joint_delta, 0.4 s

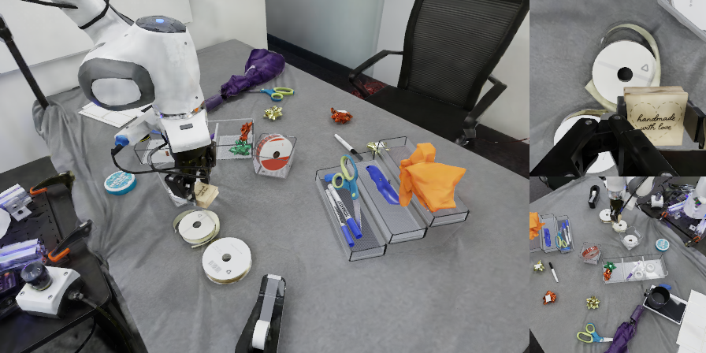R joints -24 14 -6 -138 2 152 29, 424 -241 105, -3 1 -100, 88 47 -2, 52. Camera 259 -752 602, 41 62 -67, 80 -59 -6

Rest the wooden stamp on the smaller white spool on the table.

R457459521443497534512486
